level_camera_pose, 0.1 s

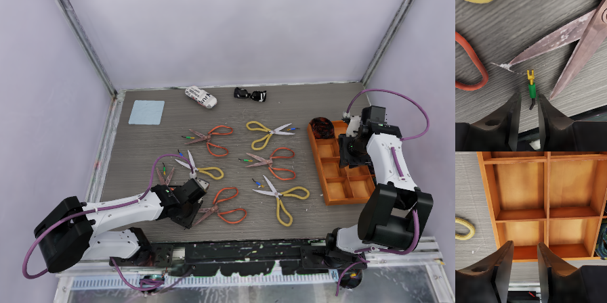R 370 826 440, 0 94 34, 100 0 0, 25. L -166 935 286, 13 96 24, 89 0 -46, 20. Camera 955, -3 86 51, 100 3 0
R592706360500594534600500500025 L459734322513596524589500454020

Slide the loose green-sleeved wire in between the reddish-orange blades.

R592707360500594533600500500024 L459734322513596524589500455021
